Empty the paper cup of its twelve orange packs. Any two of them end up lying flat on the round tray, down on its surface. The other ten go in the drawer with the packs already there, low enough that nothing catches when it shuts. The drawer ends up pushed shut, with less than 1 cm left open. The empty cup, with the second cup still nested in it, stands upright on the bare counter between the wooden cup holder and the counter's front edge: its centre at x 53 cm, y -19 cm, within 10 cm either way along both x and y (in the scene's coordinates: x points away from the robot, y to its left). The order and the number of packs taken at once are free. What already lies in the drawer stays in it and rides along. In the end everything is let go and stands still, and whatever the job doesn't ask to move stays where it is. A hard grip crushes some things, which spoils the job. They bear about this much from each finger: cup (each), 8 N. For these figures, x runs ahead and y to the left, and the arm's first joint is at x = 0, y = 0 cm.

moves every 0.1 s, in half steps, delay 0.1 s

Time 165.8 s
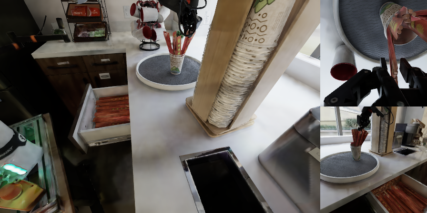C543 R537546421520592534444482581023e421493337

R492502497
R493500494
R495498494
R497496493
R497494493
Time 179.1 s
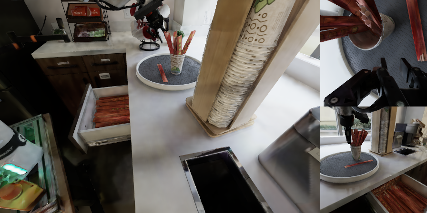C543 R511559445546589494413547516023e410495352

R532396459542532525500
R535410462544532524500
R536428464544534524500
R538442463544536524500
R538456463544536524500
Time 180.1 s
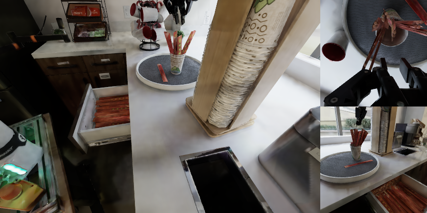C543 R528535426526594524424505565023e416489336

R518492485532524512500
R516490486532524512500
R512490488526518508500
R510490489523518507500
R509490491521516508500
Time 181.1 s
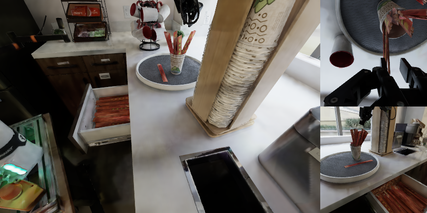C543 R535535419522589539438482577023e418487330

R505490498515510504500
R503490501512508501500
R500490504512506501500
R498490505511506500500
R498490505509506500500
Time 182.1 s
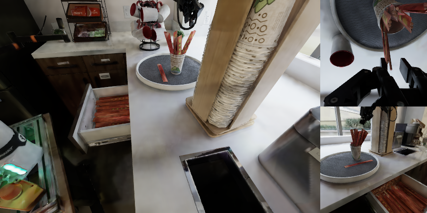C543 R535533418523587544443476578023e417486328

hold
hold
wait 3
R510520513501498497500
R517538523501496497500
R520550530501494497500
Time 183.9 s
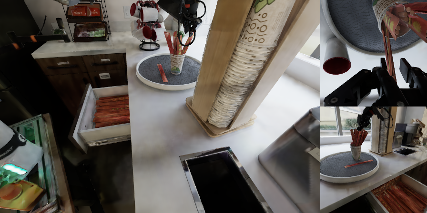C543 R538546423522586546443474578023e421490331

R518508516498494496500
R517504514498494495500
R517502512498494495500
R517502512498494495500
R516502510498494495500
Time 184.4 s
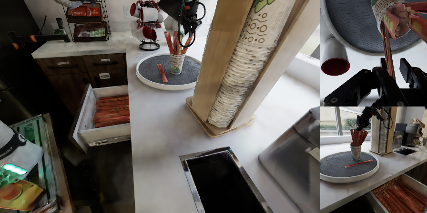C543 R538547424522586546442474577023e421491331

R515504509498496496500
R513502505
R511502500
R505500496
R500498496
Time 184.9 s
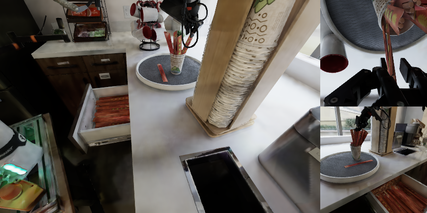C543 R540547426523586546440475576023e423493332

R496498495
R494498496
R494500496
R494500496
R494500496
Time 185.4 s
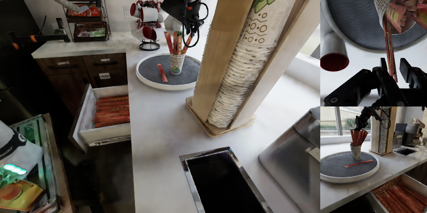C543 R541547426523586546440475576023e423494333

R496500495
R497498497
R497498497
R497498497500500500477
R497498497500500500477
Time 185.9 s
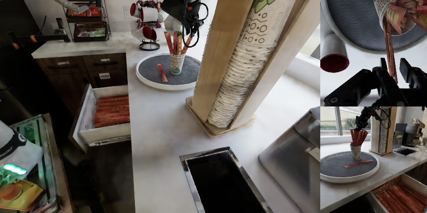C543 R540547426523586546440475576022e423494333

R497498497500500500480
R497498497500500500489
hold
hold
R497502499
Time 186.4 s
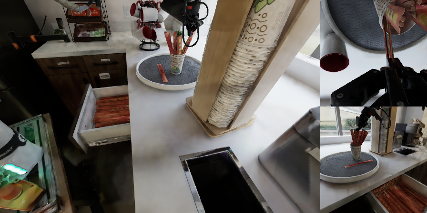C543 R540547426523586546440475576003e423493333

R497502499
R497502499
R497502499
R497502499
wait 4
R506486499
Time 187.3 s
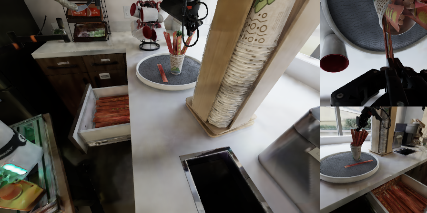C543 R540547426523586546440475576003e423493333

R513470499
R523438496
R533412496
R539386493505502496497
R543378494507504492497
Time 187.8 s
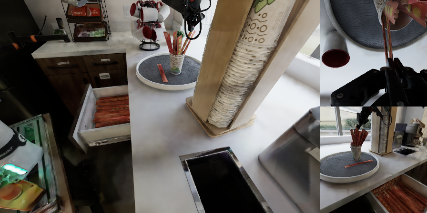C543 R540539424522586545439476576003e423493332

R541376488512506488497
R536376483515508484497
R527414488511506491497
R518448496508504494497
R511476506506502499497
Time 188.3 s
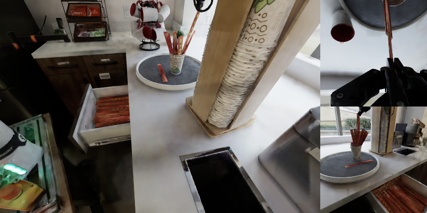C543 R545518420530582548439477576003e423492331

R509494509
R508496512
R508496512
R508496512
R508498512
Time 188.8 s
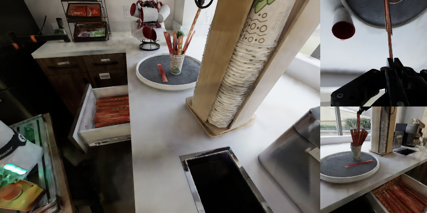C543 R545516420531582549440477576003e423492331

R507498510
R503500507
R502498504
R499498503
hold
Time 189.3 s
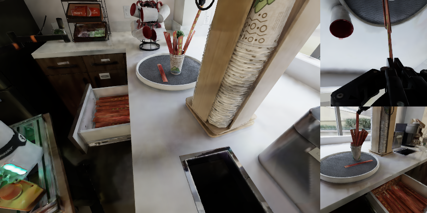C543 R546516421530581550440475576003e424494332

hold
hold
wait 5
R479498521497498497497
R460496542492496497497
R457494546491496495497
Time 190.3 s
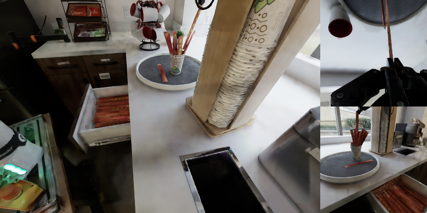C543 R545516422530581551439475575003e424494332

R449492552489494494497
R446490551486494493497
R458492534486496493497
R455490536485496491497
R452490539485496491497
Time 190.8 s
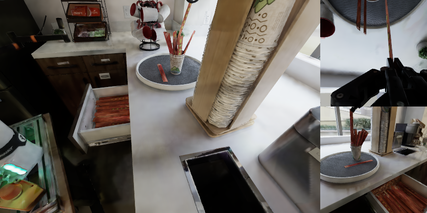C543 R536515435528582550435479573003e421494337

R459492532485498491497
R452496535483496492497
R446498536481494491497
R445500534480492489497
R436512524476488485497
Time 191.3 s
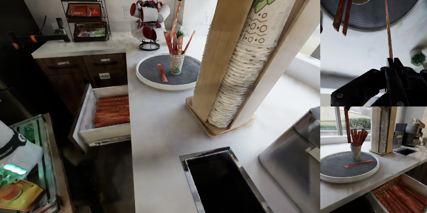C543 R525514445528584546430485570003e418493340

R431526512470484483497
R435534497470484483497
R434546480468480482497
R434552466464476479497
R450544463469478479497
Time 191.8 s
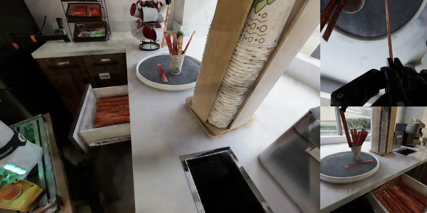C543 R512520451528589536423499564003e412489342

R449548460468474477497
R446552459467472475497
R457542463472476477497
R451548461470472478497
R446550459467470475497
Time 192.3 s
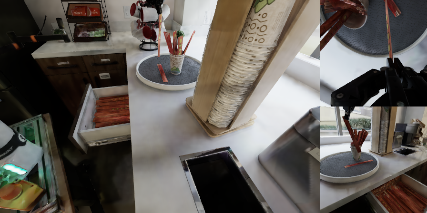C543 R502529448531592524415515551003e405483340

R458540462473474479497
R451544465472472477497
R449548464470468476497
R458540466475472478497
R453546469475470478497
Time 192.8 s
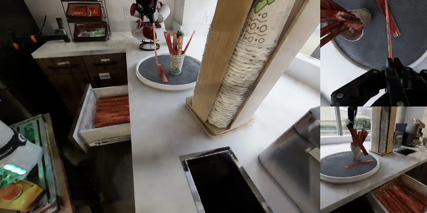C543 R493539444536592512411530534003e399479338

R450552468472468477497
R458544471476470480497
R455552474474470481497
R456558476473468479497
R461552478476470480497
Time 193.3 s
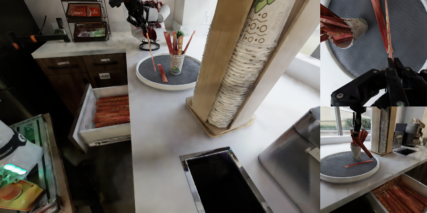C543 R484550441542591503410541516003e395477337

R461562482478470481497
R463568486479472483497
R473554488484476485497
R478558499487478486497
R483562512488480488497
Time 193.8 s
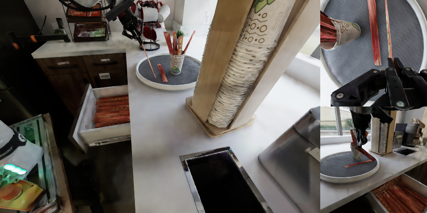C543 R478563438549587495413549497003e393477338

R499566536493486490497
R512568560499490492497
R522558567501492493497
R536558574504494494497
R544564577504494494497
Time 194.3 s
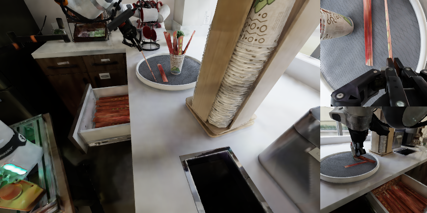C543 R476574442551586493414551489003e396481343

R545562574504496494497
R546566573504496494497
R547564569504496494497
R544560563504496494497
R539550557505494496497
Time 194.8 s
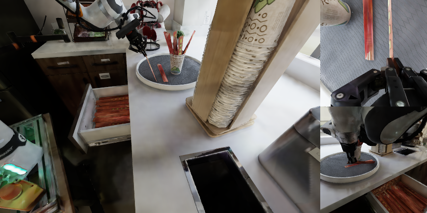C543 R482584451551585493414551489003e402489352

R533542549505494496497
R529534544506494495497
R523528540506494493497
R519524537504494494497
R518522536504494494497
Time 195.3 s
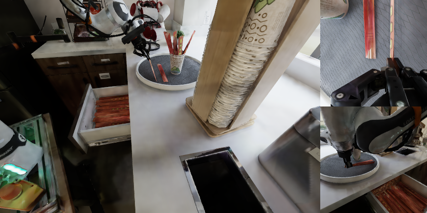C543 R487592454551586492414550490003e406496357

R518520534504494494497
R518520534505494496497
R515518533505494496497
R511514530505492496521
R508510527504492494521
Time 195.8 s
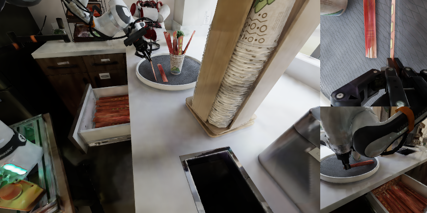C543 R489595456551586492414550490004e407499359

R507506525504492494518
R508502523504494494510
R509500520504494494500
R509498520504494494500
R507500516502494495500
